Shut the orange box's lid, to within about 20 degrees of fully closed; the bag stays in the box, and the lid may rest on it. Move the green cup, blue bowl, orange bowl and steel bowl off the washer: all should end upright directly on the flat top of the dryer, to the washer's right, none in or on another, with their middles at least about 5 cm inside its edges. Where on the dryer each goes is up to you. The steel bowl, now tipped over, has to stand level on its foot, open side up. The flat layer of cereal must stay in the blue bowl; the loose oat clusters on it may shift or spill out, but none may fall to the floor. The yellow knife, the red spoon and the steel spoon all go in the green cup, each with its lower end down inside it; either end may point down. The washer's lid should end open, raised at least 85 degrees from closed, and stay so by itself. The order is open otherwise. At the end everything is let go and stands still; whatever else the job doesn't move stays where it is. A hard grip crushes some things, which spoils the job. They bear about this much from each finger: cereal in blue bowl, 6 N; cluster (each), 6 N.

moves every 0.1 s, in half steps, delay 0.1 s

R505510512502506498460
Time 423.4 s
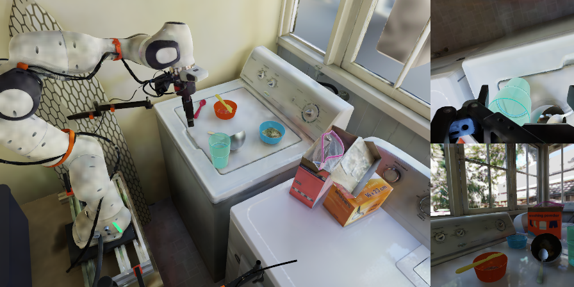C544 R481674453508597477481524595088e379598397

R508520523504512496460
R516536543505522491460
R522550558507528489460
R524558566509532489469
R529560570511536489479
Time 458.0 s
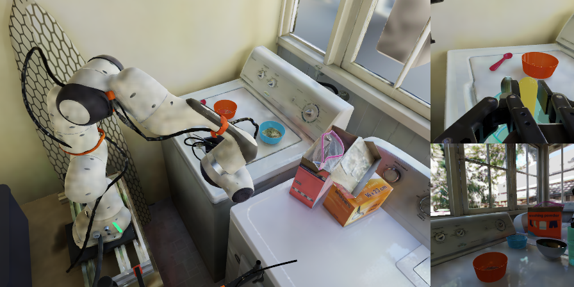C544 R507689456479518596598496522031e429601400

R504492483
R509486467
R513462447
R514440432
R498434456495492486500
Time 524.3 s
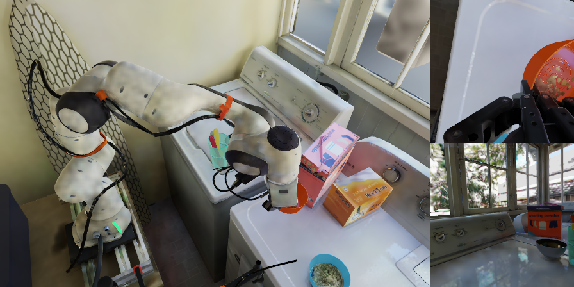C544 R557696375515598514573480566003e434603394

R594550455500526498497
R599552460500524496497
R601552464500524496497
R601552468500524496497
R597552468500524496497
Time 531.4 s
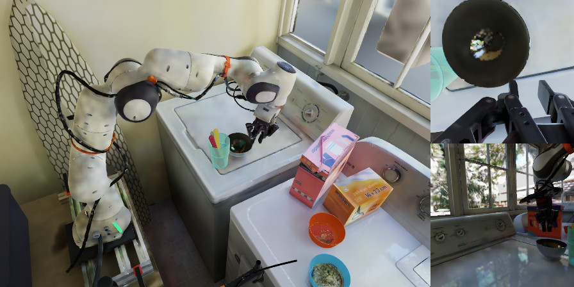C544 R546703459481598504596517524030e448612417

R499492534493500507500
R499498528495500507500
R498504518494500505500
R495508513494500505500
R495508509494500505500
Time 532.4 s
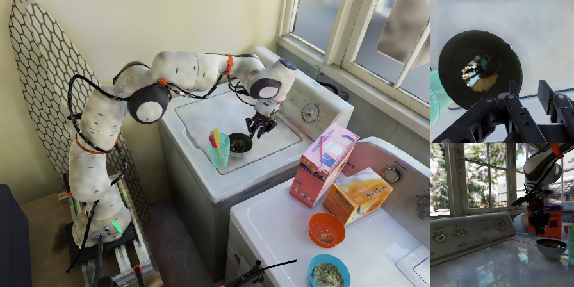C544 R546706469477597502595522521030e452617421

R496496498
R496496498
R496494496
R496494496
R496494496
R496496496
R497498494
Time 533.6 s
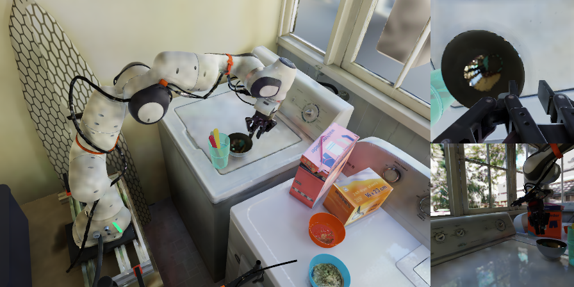C544 R545705468477597501595523521030e453617421

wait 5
R498508502
R494518503
R490534503498500502500
R486548505
R484554504
R486554503
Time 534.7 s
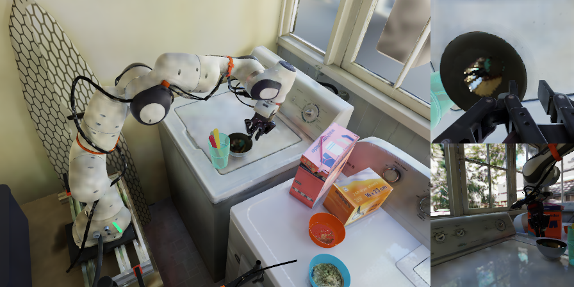C544 R544709469474597500594525522030e454618422

R490544503
R492534503
R494522503500500496470
R496514502500500496470
R498510502500500496472
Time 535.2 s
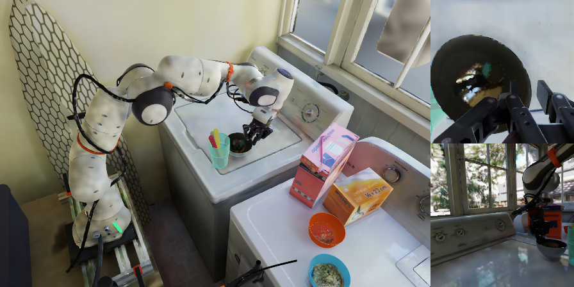C544 R542715469473596499594526522022e454619422

R498508502502500496483
R498508502502500496493
R498506502
R510486501
R522468500
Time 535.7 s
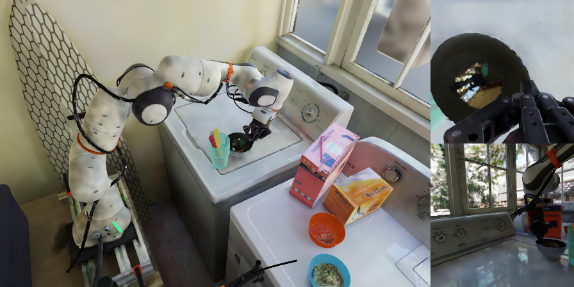C544 R542716469474596499594526522003e454619422

R531456491500498496497
R540446482500496498497
R536450476500494500497
R532458475500492502497
R524472480500494504497
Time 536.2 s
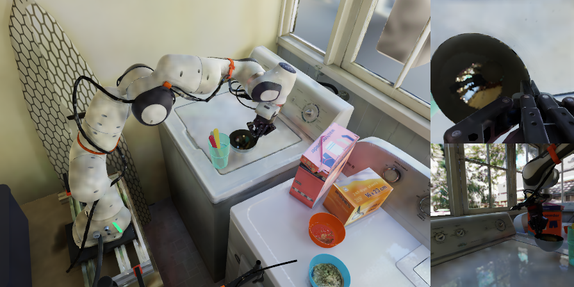C544 R547709468477597500595522523003e455619422

R519482484498494504497
R513488491498494504497
R507492493498496504497
R505492493500496504497
R503492494500496504497
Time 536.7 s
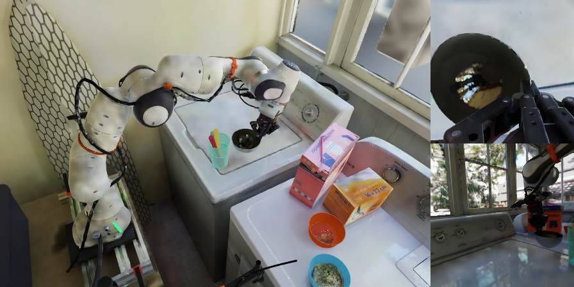C544 R550707467478598500595522524003e456620422

R503490494500496504497
R503492494
R504496496
hold
hold
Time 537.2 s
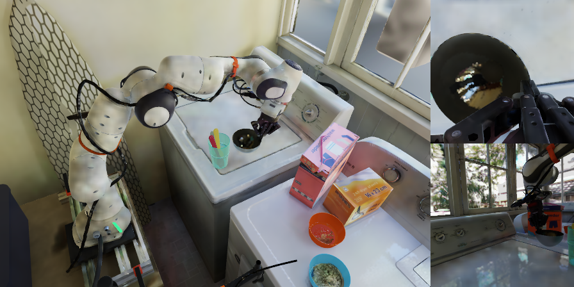C544 R550706466477597499594523525003e456621422

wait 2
R496498502
R496498502
R496498502
R496498502
R496498502
R496498502
R510498477500490500497
R523500452502482498497
R535500426502474496497
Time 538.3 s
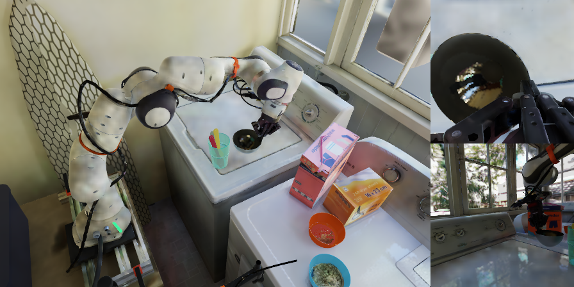C544 R551707465476597499593523528003e457622421

R543502409500470496497
R541502402499466494497
R535502402497464492497
R525500403497464492497
R517500404495464492497
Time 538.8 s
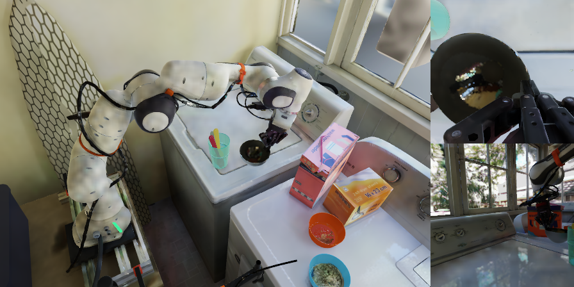C544 R557707447478597497586521547003e458621417

R504498401495464490497
R492496400495462490497
R482494399495462490497
R474490398495464492497
R468490399495464492497
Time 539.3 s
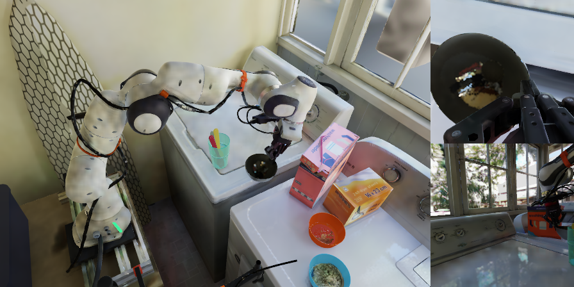C544 R558706432481598493575519563003e456618412

R466492399495464492497
R466492399495464492497
R466494399493464491497
R468494399493462491497
R470494398493462491497
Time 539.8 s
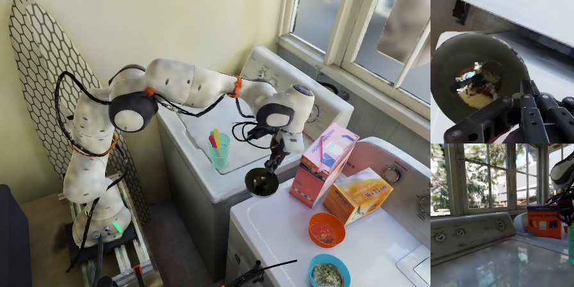C544 R555704414484598490561518577003e449611407

R476496400493460493497
R484498399493460493497
R496504400493460493497
R506508401493460493497
R523514405493458493497
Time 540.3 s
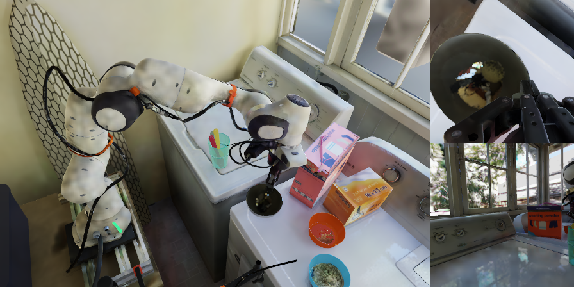C544 R552704397489598486542517589003e444608403

R533516410491458495497
R548520417491460495497
R561526422489462495497
R569528427489464495497
R572528433490466497497
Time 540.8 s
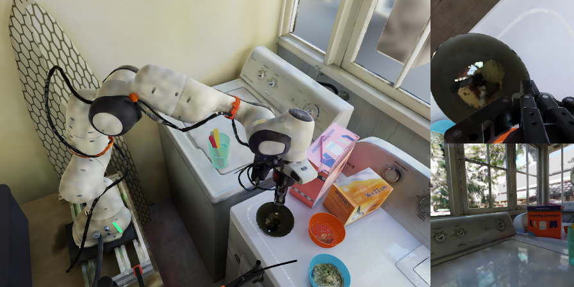C544 R557706381494598483521518596003e445609399

R565524443492472497497
R554528457492478497497
R543532468493484495497
R536532476493488495497
R530530481493490495497
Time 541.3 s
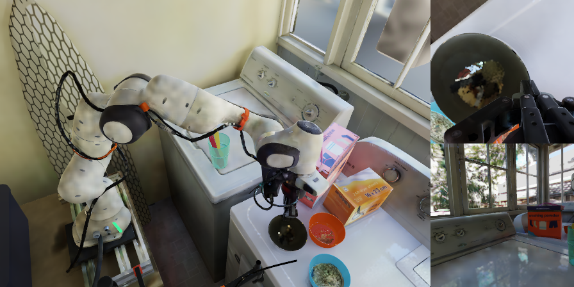C544 R564711374496598481509519598003e451613397

R526524481491492495497
R525516484491492495497
R521514486494494497497
R519514486494494497497
R519518486493496495497
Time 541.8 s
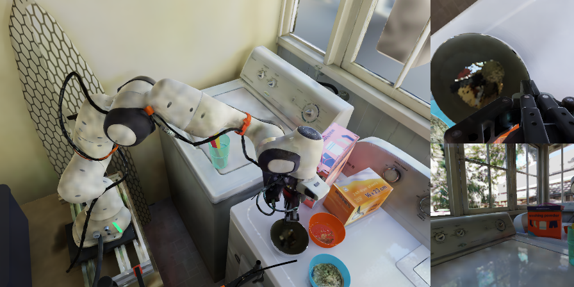C544 R565715373496598481506519598003e453615397

R519518486493496495497
R519514486493496495497
R517510488493496495497
R515506489493496495497
R515506489493496495497
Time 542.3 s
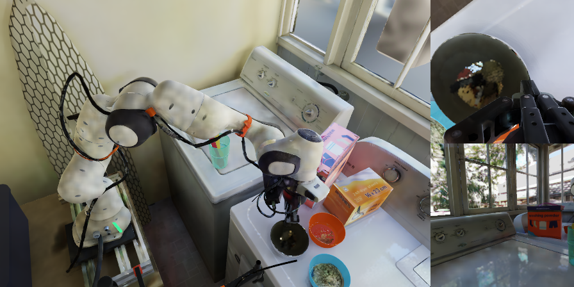C544 R566717373496598481506520598003e454615397

R515506489493496495497
R515506489493496495497
R511506491496496496497
R506504495
hold
hold
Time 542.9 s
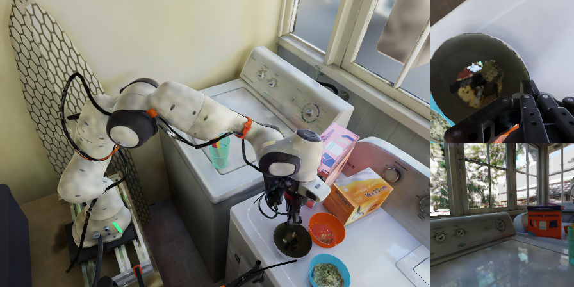C544 R568717372499598478504522597003e454616397

hold
hold
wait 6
R498502502500502500527
R498500502500502500527
R498500502500502500525
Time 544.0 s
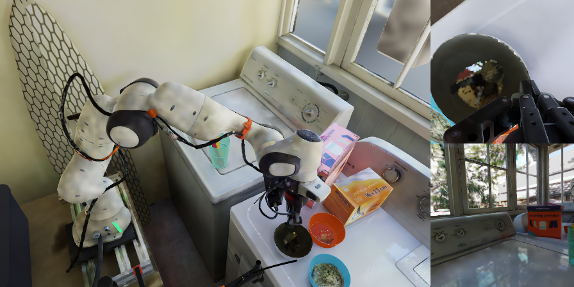C544 R568718372499598478505522597014e454616396

R500496500500500500515
R502472504500500500506
R503450508
R492414523
R480386538502500502500
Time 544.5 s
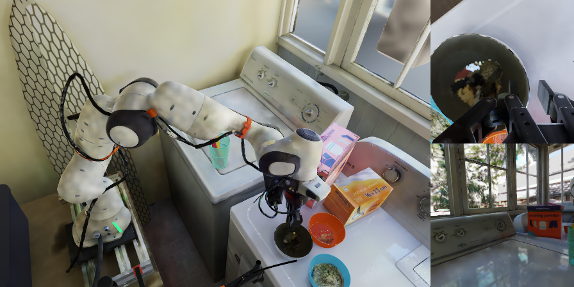C544 R568716372500598478505522597030e453615397

R450374561508500501500
R427374577512502501500
R414394585514502503500
R406416584514502503500
R405440580514502503500
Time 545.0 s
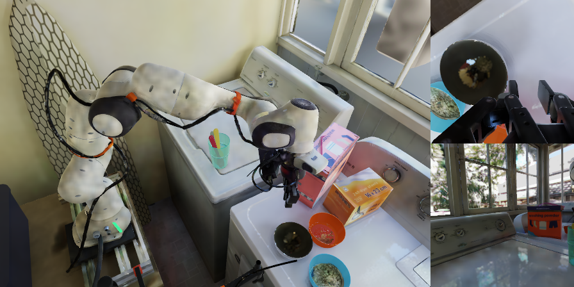C544 R563695382502598481505519598030e443607399

R409456575514502503500
R409466575517502504500
R409470575517502504500
R409474575514502503500
R409476577514502503500
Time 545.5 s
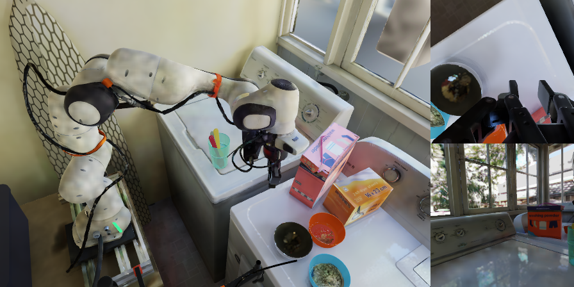C544 R550688395502599487505513599030e430601401

R409480577514500503500
R411482579516500502500
R411484577516502500500
R413484577516502500500
R415484577514502499500
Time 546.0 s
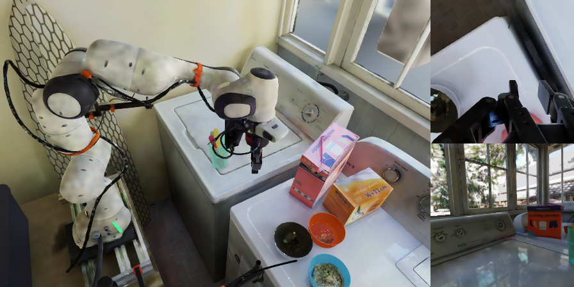C544 R537685408502600493504507600030e418597403

R417484576514502499500
R419486576516502498500
R421488576516500498500
R421490576516500496500
R425492576516502496500
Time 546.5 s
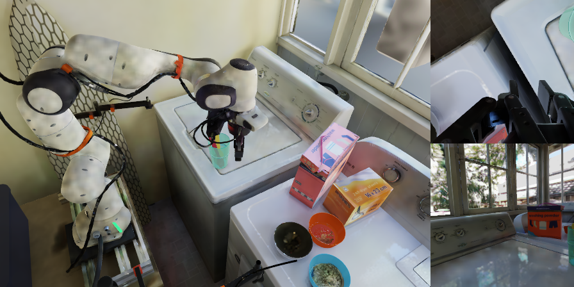C544 R524684421502600498504502600030e405596404

R441492556514502497500
R449494551514502499500
R454494545514502499500
R458496546514502499500
R464494542512500499500
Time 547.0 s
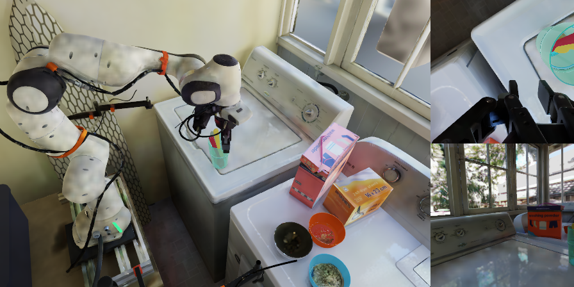C544 R514684430503600502505498600030e396595404

R469498537510500499500
R475502533510500499500
R481506528510502499500
R482506526510502499500
R484506526510502499500
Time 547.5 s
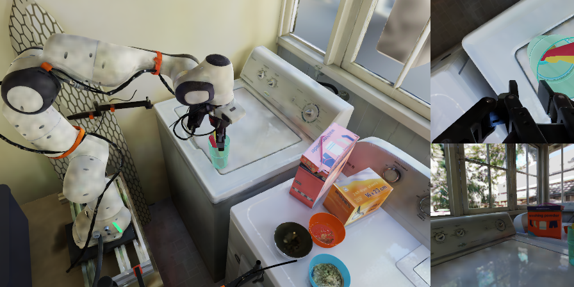C544 R510686434504600503504496600030e393596404

R485504528510500499500
R486500525510500499500
R488498523510500501500
R490496521510502501500
R492492519508502501500
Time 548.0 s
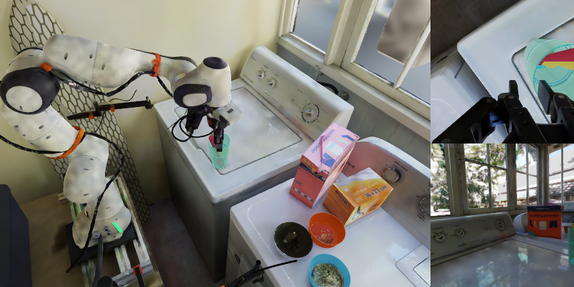C544 R509688435504600504504496600030e392596404

R494492517508502499500
R494490517508500499500
R494490517508500499500
R494490517508500501500
R493492513508500499500
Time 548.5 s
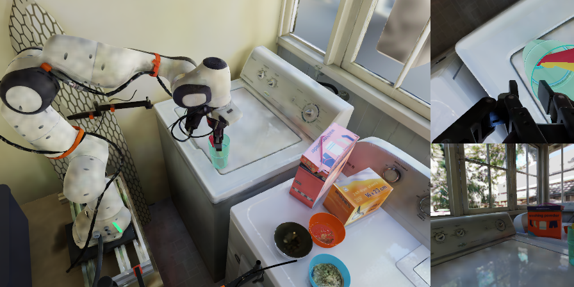C544 R508688436504600505505494600030e392596404

R495494507
R496496502
R500498498
hold
hold
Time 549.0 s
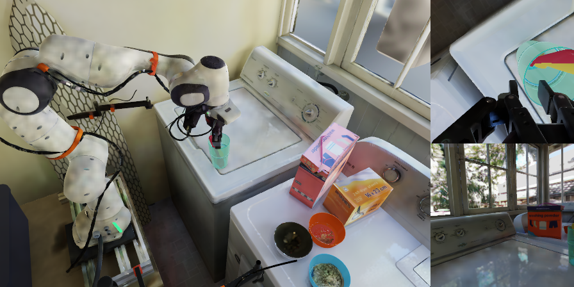C544 R508687438505600508505492599030e390596403

hold
hold
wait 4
R502510502
R500518504498500502500
R499534508
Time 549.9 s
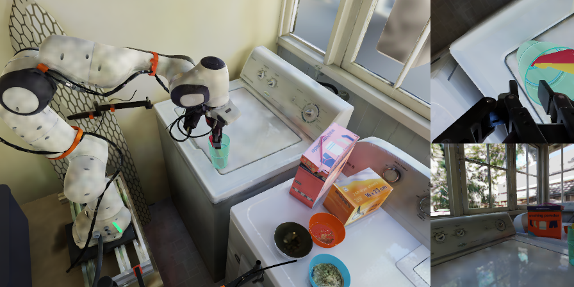C544 R508687438505600508505491600030e390596403

R499548510
R501552510
R503552508
R503542506
R503532506
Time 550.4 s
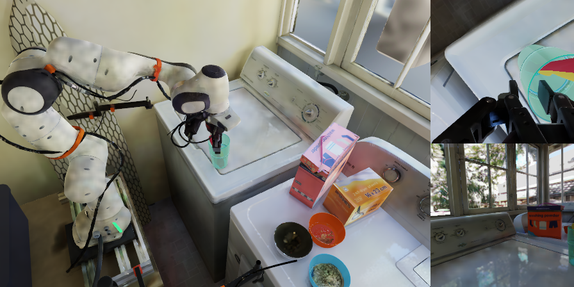C544 R507695438504600508504492600030e393596403

R503520506498502500470
R501512506498502500470
R501506506498502500472
R501504506498502500483
R501502506498502500493
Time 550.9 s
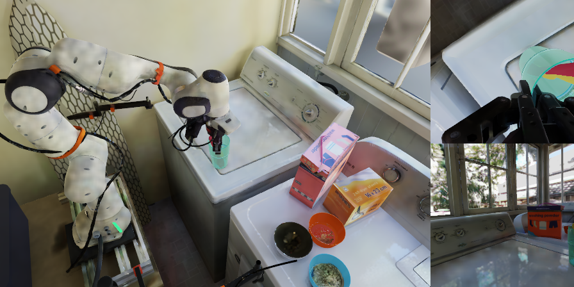C544 R507698439504600508504492600005e395596403

R500502504
R500480504
R500458502
R509444489
R514436475498504502496
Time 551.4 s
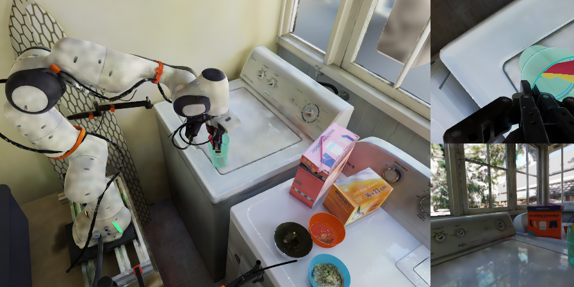C544 R508697440504600508504492600004e394596404

R513440469
R513450465
R507462469
R503470474
R500478478
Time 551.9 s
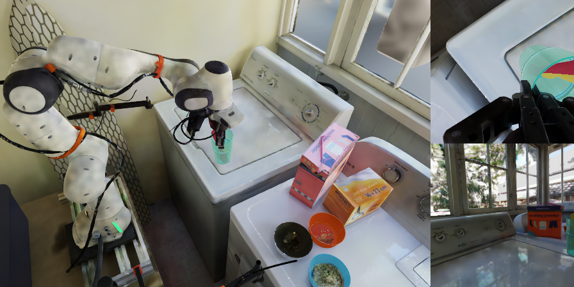C544 R511690438505600509507491599004e394596404

R498480480
R498484480
R498484480
R498484480
R498484480
R500486482
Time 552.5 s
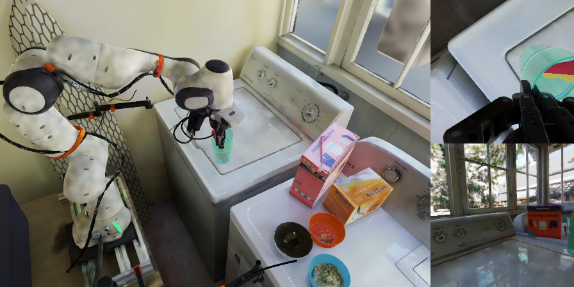C544 R511689437504600509507491599004e394596403

R501490486
R499494492
R498498496
hold
hold
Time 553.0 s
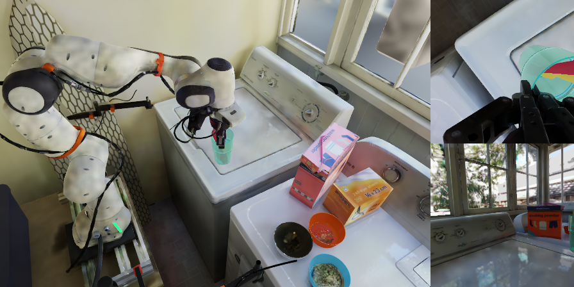C544 R511687435503600507506493600004e394596403

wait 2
R514496479498504500496
R530492455498506500496
R546488435500510500496
R557486428500510502496
R563490428500510504496
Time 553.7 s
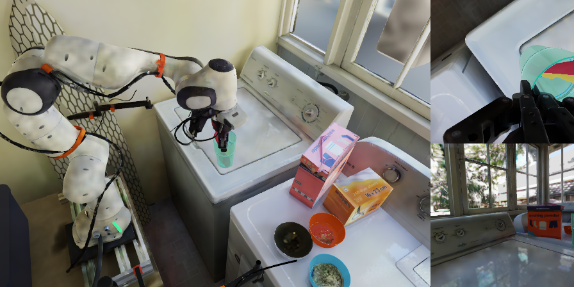C544 R514685428504600506509494599004e395596403

R565492429500508504496
R568496433500508504496
R568498433498508504496
R570500433498508504496
R570502433498508504496
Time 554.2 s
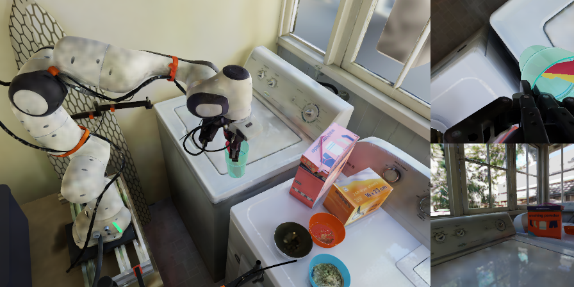C544 R524682412504600505516494599004e403595402

R570508431500510504496
R570514431500510504496
R570520431500508504496
R570524431498508504496
R570526431498508504496
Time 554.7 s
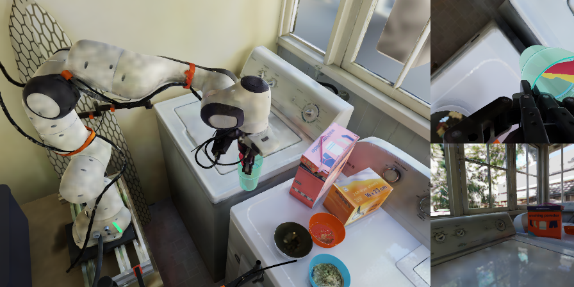C544 R533683399504600505521494598004e412596401

R570528433498508504496
R570528433500508504496
R572528431500508504496
R570528435500508504496
R565528443500508504496
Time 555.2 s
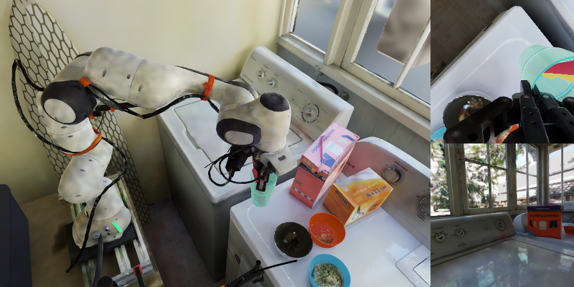C544 R543686385503600504527496596004e423599399

R556526456500506504496
R544532474
R535536487
R528538495
R524536498
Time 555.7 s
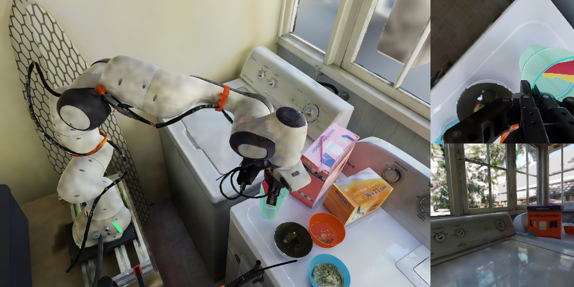C544 R549691377500600503530497595004e432602397

R524532498
R522530500
R522528502
R522530504
R522528504
